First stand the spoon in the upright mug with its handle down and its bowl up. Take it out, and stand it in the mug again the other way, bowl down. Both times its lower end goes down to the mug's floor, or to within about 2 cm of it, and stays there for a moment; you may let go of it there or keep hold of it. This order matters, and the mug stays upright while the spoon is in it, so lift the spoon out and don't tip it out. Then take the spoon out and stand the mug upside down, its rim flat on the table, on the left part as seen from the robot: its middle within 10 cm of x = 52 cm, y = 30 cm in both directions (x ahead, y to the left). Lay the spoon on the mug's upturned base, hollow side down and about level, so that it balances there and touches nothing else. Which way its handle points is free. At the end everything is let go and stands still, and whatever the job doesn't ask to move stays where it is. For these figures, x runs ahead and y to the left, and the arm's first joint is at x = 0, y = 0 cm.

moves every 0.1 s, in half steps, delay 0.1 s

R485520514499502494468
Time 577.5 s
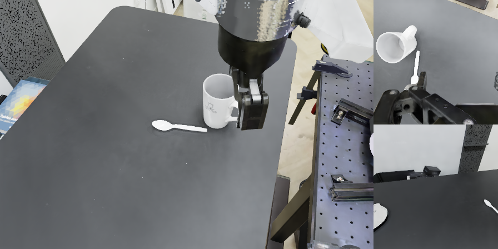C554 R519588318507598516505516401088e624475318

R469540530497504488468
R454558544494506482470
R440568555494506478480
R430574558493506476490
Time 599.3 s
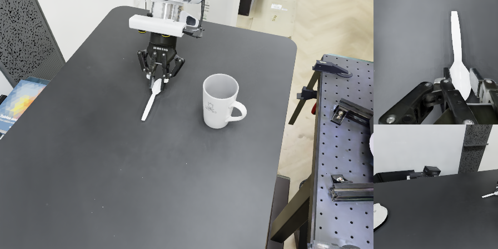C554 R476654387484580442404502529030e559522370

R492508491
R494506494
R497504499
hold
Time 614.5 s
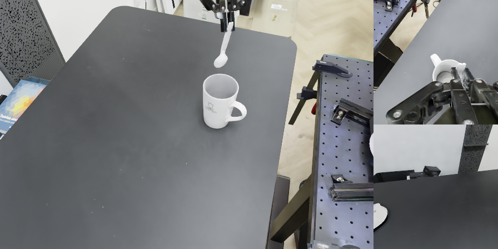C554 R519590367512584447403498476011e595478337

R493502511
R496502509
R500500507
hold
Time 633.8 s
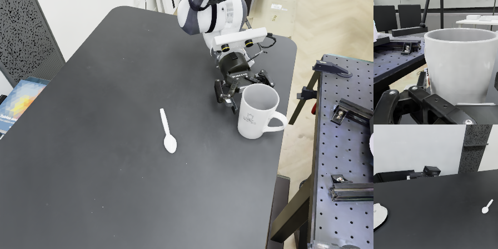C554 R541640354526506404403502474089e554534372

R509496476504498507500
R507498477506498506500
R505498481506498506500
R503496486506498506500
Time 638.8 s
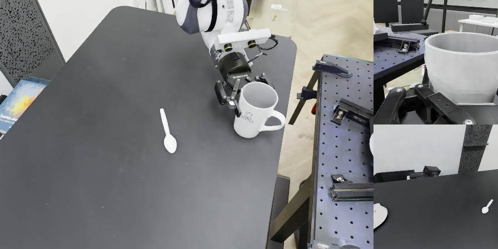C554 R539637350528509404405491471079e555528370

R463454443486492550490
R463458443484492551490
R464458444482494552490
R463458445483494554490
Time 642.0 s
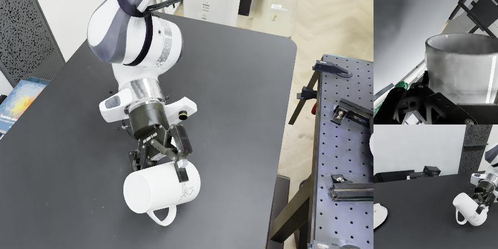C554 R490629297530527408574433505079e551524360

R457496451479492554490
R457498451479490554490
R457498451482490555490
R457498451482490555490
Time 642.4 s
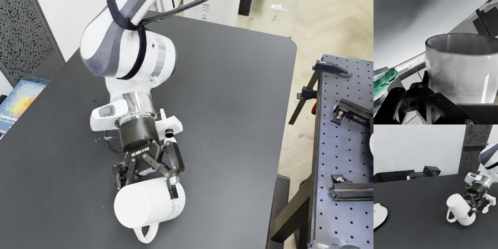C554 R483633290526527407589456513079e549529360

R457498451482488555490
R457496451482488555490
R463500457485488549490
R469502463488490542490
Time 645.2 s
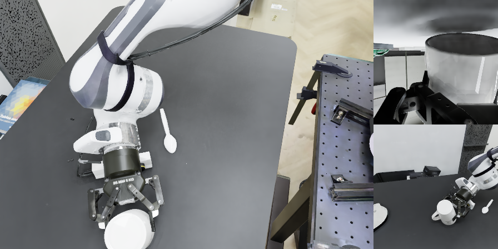C554 R473643280521525405598500522079e544544358

R508506498
R506506499
R506506499
R504510502505498501514
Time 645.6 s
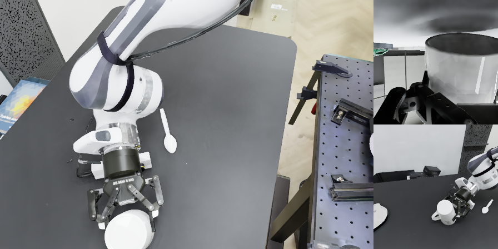C554 R473643279521525406598500522079e544544358

R501514506508498502510
R499518510513498502510
R496516512513498502505
R491510524512500500500
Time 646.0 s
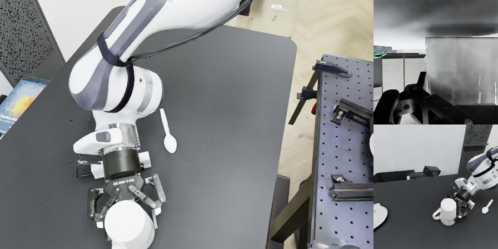C554 R473645280522528406597501523089e544544358

R489504537511500498500
R485494560508500498500
R482482579506502499500
R482466590
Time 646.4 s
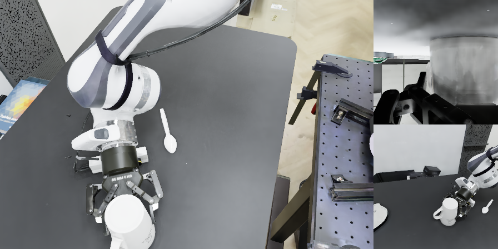C554 R471647284522532408597502524089e544544358

R483452596500502493500
R488448582499500491500
R493448574500508484460
R497450565502514476460
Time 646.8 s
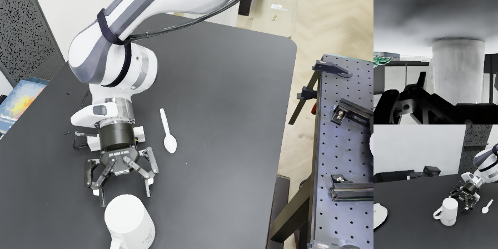C554 R468645297520534408598502522088e545544362

R505454555506522466460
R511454549506530459460
R515450545507536456470
R519450540509538453480
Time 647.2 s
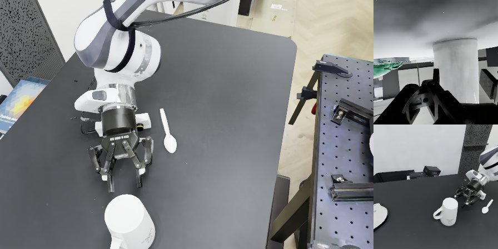C554 R466644306515533407599488512052e547543365

R521450539511540452490
R524450539512540453500
R525450538513542452500
R528452539513542452500
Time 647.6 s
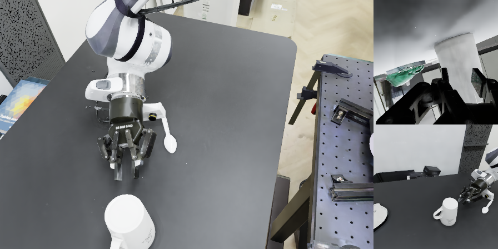C554 R466642312505535406595469493036e550537367

R529454541512542451500
R529456541512542451500
R529458541511544452500
R529460541512544453500
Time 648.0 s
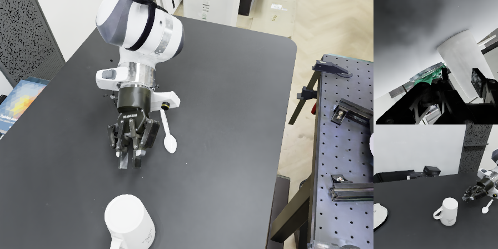C554 R467641317496540408583450475036e553529368

R529464541512544453500
R529466541512544453500
R529468541511544452500
R529470541511546452500
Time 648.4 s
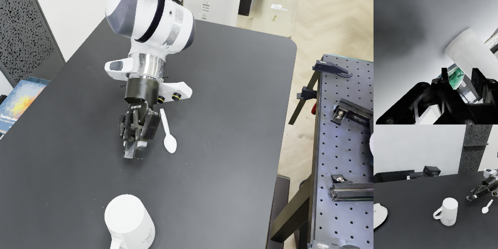C554 R469641323488546412565437458036e556522367

R528472539511546452500
R528474539513546452500
R527474537513544452500
R527474537512544453500
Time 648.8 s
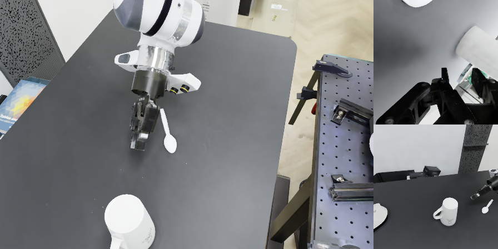C554 R470641330482554418541428444036e558516365

R527474537512546453500
R525476538512546453500
R525476538512548453500
R525476538510548454500
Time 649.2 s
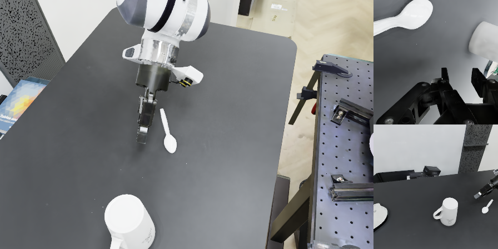C554 R471643335480563425514426434036e559511361

R527476537510548454500
R527476537510548454500
R528476539510546454500
R530476538512546453500
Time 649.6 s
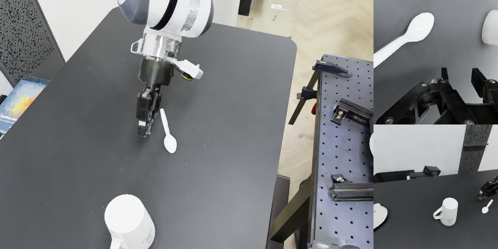C554 R472644341479570432485429431036e560508358

R531476540512546453500
R531474540512546453500
R531474540512546453500
R531474540512546453500
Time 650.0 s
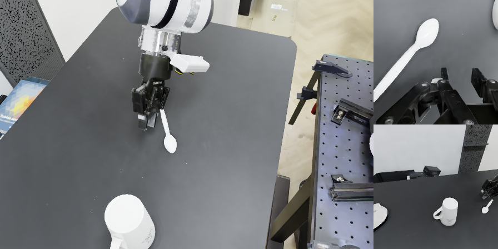C554 R474645347483578440458439433036e559506354

R529472541513546455500
R526472540511546456500
R522472541511546456500
R522472541511548456500
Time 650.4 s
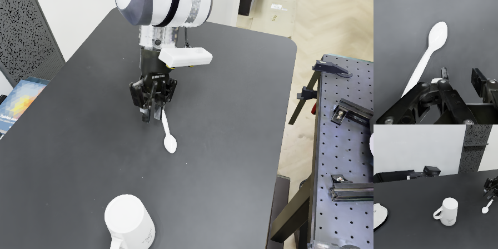C554 R477645353489585448435455439036e559505350

R521470539508548455500
R522470536507546456500
R519470524504536467500
R516474523503534470500
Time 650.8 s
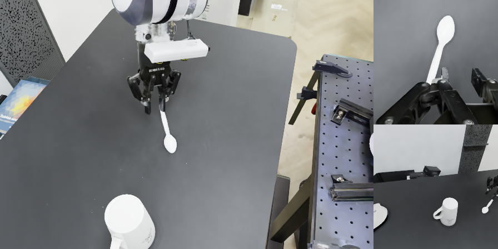C554 R478645359497589455417473451036e558505347

R517478520503532470500
R517480520503532470500
R513482513500526477500
R513484513500524477500
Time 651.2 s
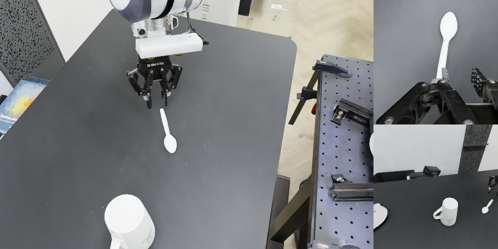C554 R479644363502591458409484461036e557505346

R514484515500526477500
R513484518502526476500
R513484518502528476500
R511482510502522480500
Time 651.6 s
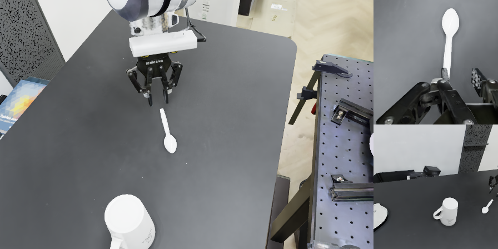C554 R480644365507591459405493468036e556507346

R510482506501516486500
R509482499498512489500
R509482499498512492500
R509480499498512492500
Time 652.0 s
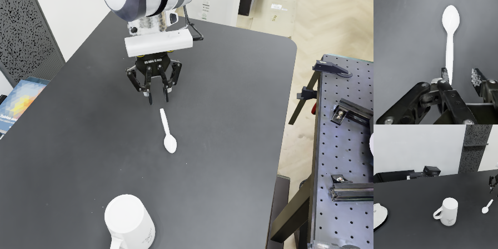C554 R480644366509591460404497472036e555508345

R511480498498510492500
R509482499497508495500
R506484499498506497500
R505488497
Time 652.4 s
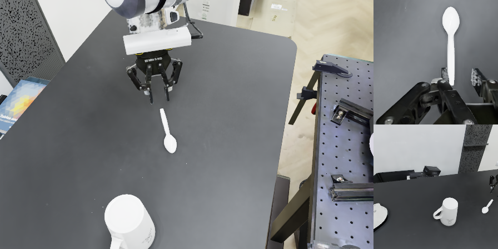C554 R481643367510591459403500476036e555508345

R504488495
R502490496
R502494496
R505498497
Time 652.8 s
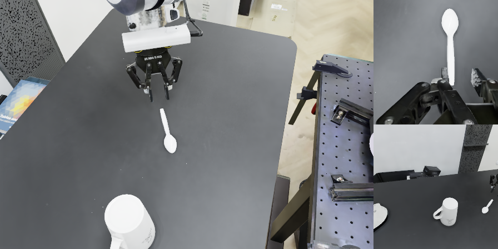C554 R481642366510590459403501477036e555507345

R505500497
R505502497
R503502498
hold
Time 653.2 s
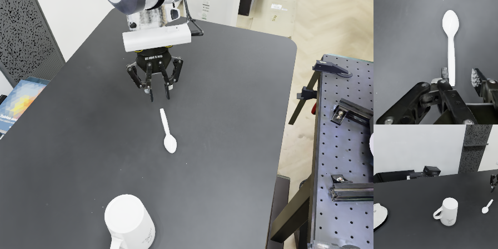C554 R481642366511590459403501477036e555507345

hold
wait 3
R499526498
R500546496
R500560496
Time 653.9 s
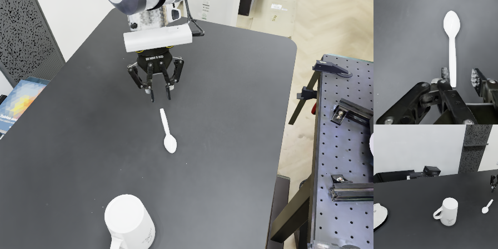C554 R482642366511590459403501477036e555507345

R496566498
R493564500
R491556501
R488548503
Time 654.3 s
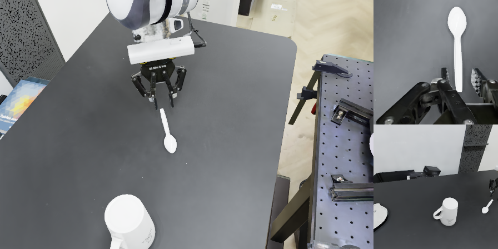C554 R484649365512591460403502477036e554509345

R484540505499498505500
R481538504497498507500
R481536504497498507500
R481534504496498505500
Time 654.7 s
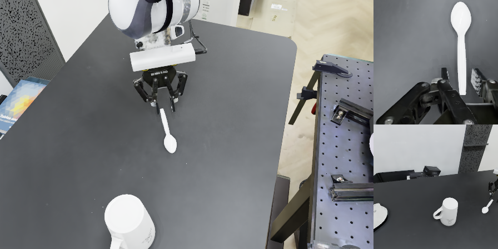C554 R484652364512591460403503476036e552511346

R480534505496500505500
R480530505496500505500
R478526506496500505500
R478522506497500507500
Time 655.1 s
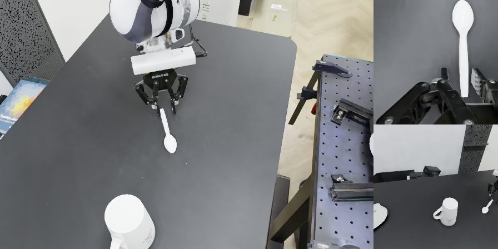C554 R485654364513591460403503476036e552512346

R478520506497500507500
R478518506497500507500
R481518507496500505500
R484518508
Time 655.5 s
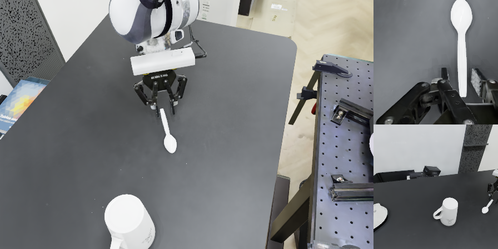C554 R484655364512591460403502476036e551513346

R487514505
R492510502
R497502499
hold
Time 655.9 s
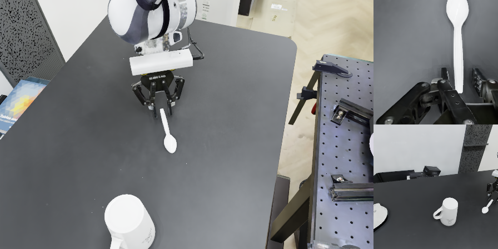C554 R482657365510591459403500476036e550515347

R502500496
R502500496
R502500496
R502500496
R502500496
R502500496
R502500496
R502500496
R502500496500500500464
R503500498500500500464
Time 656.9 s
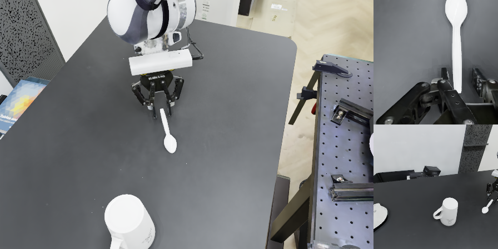C554 R482657365510591459403500476036e550515347

R503500498500500500466
R504498500500500500476
R504498500500500500486
R503498501500500500490
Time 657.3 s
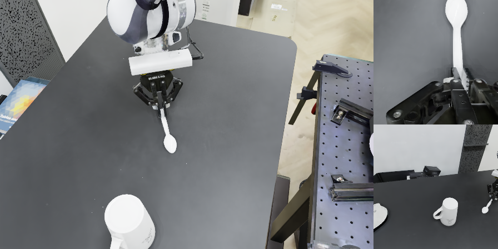C554 R482657365510590458403500476011e550515347

R504498502500500500490
R504498502500500500490
R503498501
R504498502
R503498501
R503498501
R503498501
R503498501
R503498501
R503498501
R503498501
R503498501
R503498501
R503498501
R503498501
R503498501
R503498501
R503498501
R503498501
R501462490
R499428479
R491414454
R483412433
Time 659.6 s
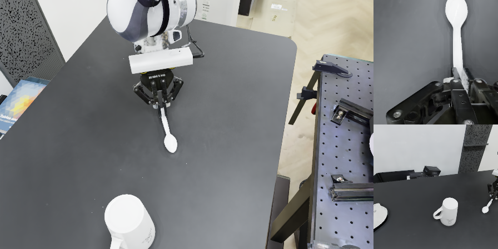C554 R482654364510590458403500476011e551513347

R482424420
R480428405
R480426396504504495490
R479416394505504497490
